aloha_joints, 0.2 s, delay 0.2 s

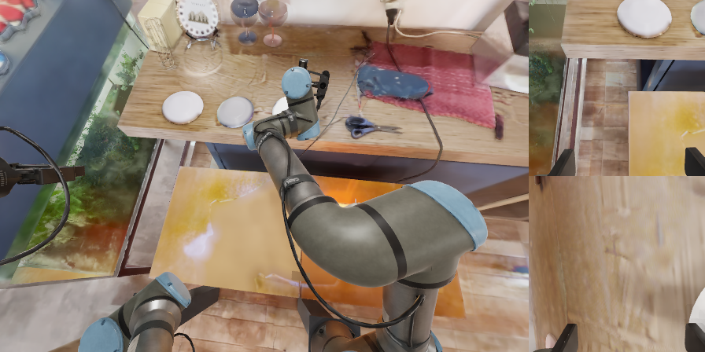R joints -64 -131 -76 -23 68 115, 882 -148 201, 70 -11 -71, -70 10 -71, 87. L joints -45 -54 -109 -86 72 40, 375 374 432, 48 0 -88, 3 -100 1, 88. Camera 235 -103 843, 36 8 -93, 10 -99 -5
[-0.780, -0.948, -1.900, -1.499, 1.252, 0.698, 1.00, -1.125, -2.282, -1.321, -0.397, 1.178, 2.002, 1.00]

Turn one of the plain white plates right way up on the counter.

[-0.780, -0.948, -1.900, -1.499, 1.252, 0.698, 1.00, -1.072, -2.157, -1.528, -0.328, 1.143, 2.046, 1.00]
